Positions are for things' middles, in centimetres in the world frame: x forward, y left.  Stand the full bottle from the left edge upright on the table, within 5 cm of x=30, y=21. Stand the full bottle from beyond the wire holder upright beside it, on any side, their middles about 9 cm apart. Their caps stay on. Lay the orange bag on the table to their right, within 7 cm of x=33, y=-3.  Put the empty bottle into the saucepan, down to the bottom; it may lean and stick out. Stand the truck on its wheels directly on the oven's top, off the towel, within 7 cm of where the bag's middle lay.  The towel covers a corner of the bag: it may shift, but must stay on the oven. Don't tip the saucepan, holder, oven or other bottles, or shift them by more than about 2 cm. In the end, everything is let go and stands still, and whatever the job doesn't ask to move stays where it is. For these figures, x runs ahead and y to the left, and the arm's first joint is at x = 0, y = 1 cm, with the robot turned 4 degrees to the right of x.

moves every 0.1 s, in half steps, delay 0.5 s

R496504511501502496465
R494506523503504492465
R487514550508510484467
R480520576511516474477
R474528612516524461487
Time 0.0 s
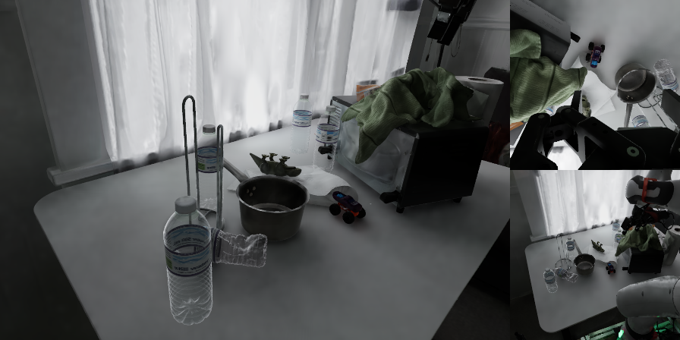C526 R579512396478597503439488422088e639431284

R468534639518528453500
R464542665520530448500
R459548683518532447500
R460554694519534445500
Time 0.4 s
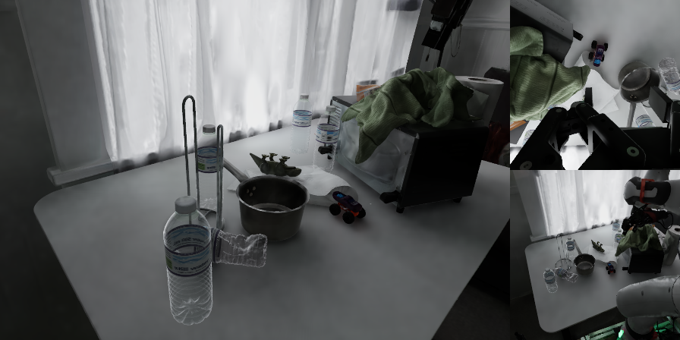C526 R577513399482598507436493424056e635429287

R464556701521534446500
R469558703522536444500
R479560700522540442500
R490556693524542438500
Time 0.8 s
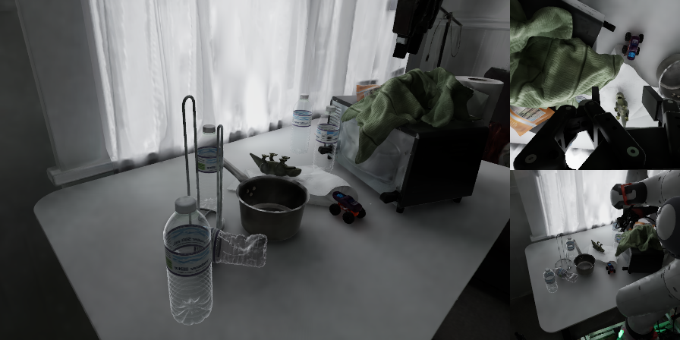C526 R573517414503599517428514432052e624426299

R494556688526542437500
R500554676526542437500
R507552668529540436500
R512544646527536442500
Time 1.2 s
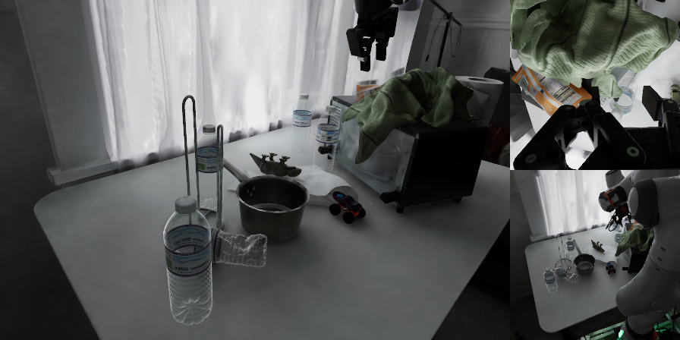C526 R569527443535590526426543449052e602431327

R513538625525532447500
R508522594520524460500
R503510569516518472500
R497498544512510483500
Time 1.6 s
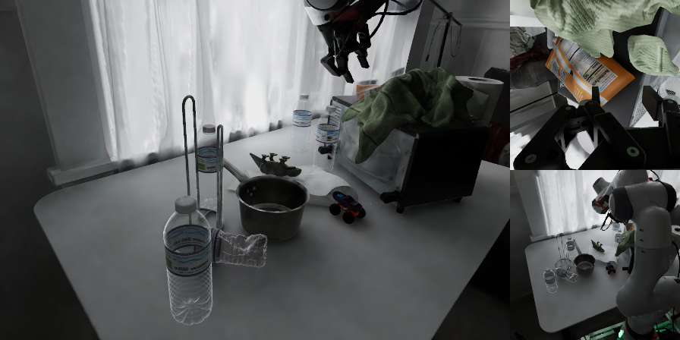C526 R570536466565572525435569469052e585448350

R495488526508506490500
R495484513505504493500
R498484506504504495500
R499488504502504494500
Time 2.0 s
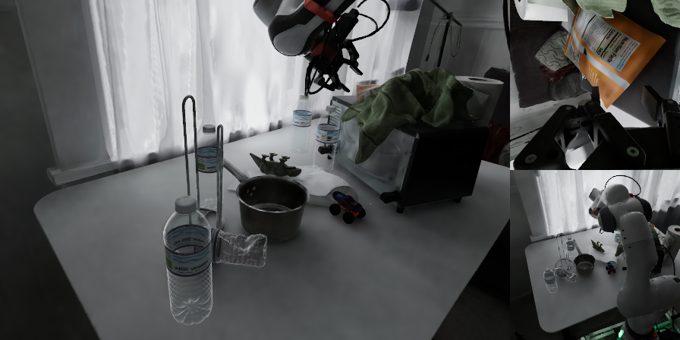C526 R573543480581555522448584483052e573469363

R501494503502502494500
hold
hold
hold
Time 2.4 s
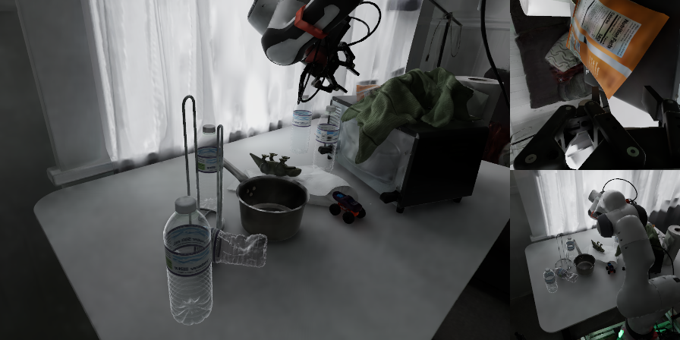C526 R573542483582552522449585487052e571477366

hold
hold
hold
hold
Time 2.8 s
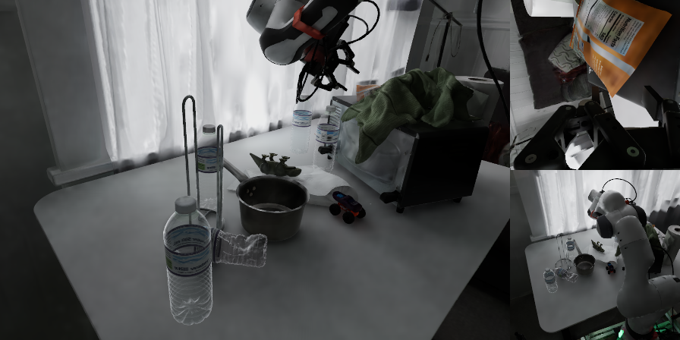C526 R573541483583551521451586488052e571478366

hold
hold
R506510496
R513522494
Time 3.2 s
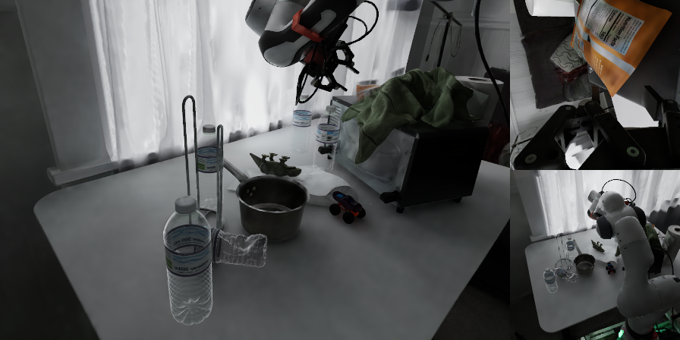C526 R573541484584550522451587488052e570479366

R523530495
R529536495
R535532502
R536524506
R538516507
R538510507
R539506505502498505500
R539506503500498506500
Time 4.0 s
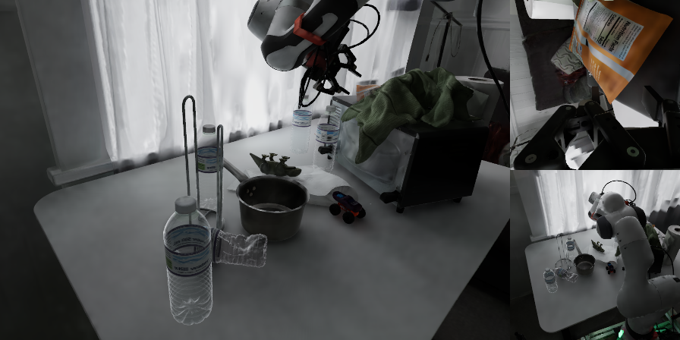C526 R575544483585549520453587487052e571479366

R535506502500498506500
R532506500500498506500
R522506499500496506500
R512506496500496506500
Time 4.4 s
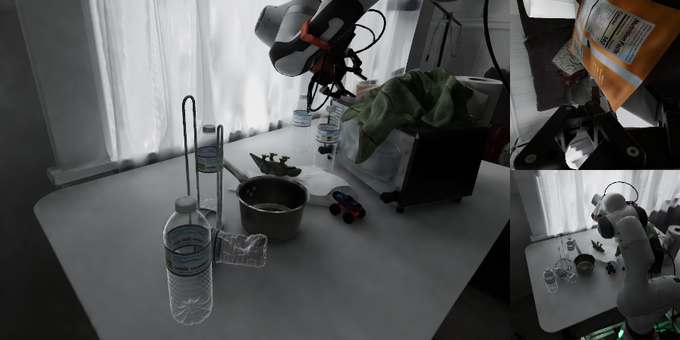C526 R580546485585548521454588488052e572479367

R506506494500496506500
R505504493500498506500
R505504493500498506500
R503504492500498506500
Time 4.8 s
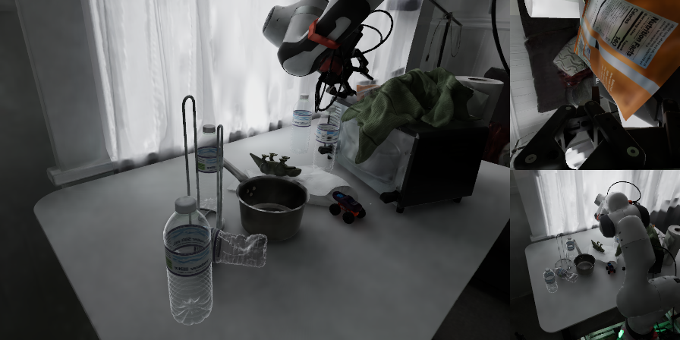C526 R586546486585548520454588488052e574478368

R505506491
R505508491
R505510491
R502510494
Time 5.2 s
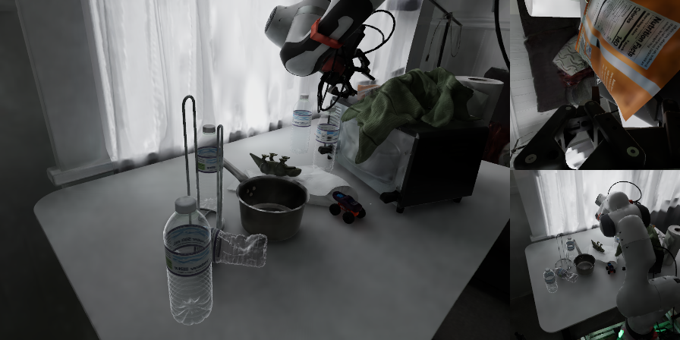C526 R586546486585548521453588488052e574476367

R501506498
hold
hold
hold
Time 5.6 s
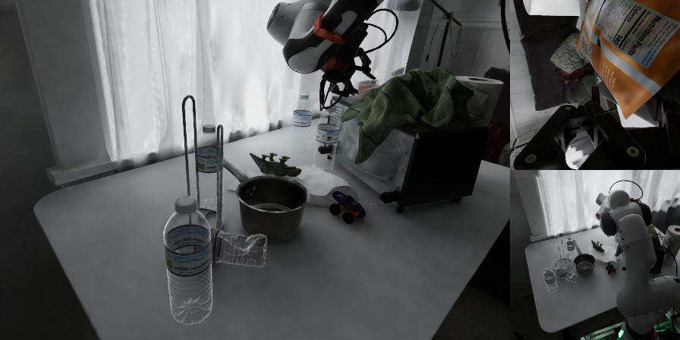C526 R586546486584550522452587487052e575474367

R499504502501500498460
R499504502501500498460
R499502502501500498460
R501500504501500498461
R501498504501500498470
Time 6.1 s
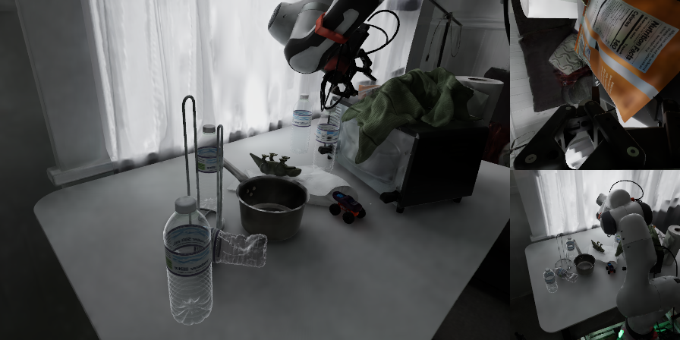C526 R587546485584550521451586487052e575473366

R501498504501500498478
R499500502500500500481
R499502502500500500483
R497502501500500500485
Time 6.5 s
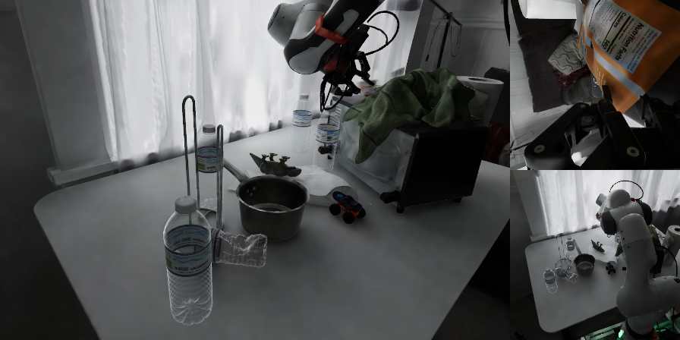C526 R586547485584550521451586487023e575473366

R497502501500500500485
R497502501500500500486
hold
hold
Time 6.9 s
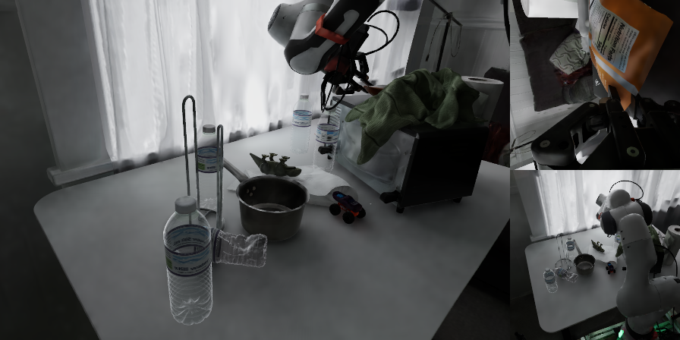C526 R587546485584550522452587487015e575473366

hold
hold
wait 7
R492488497499480502490
R486474497499458502490
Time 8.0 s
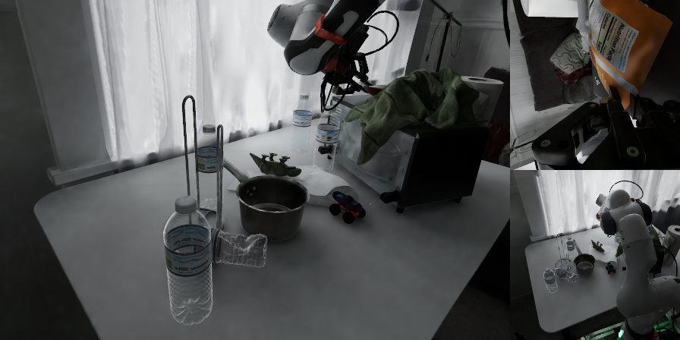C526 R586547486584549522452587487014e575473366

R479460488499442502490
R481446468496436501490
R466420433496452501490
R448402406494468500490
R426386385494478500490
R409378377494482498490
R409380367495484496490
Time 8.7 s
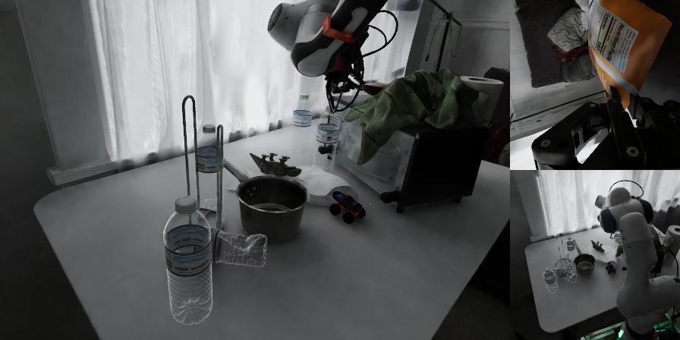C526 R581544491577549541456587479014e576466362

R413386362496486494490
R424408348496486494490
R430428338496486494490
R442458327496486494490
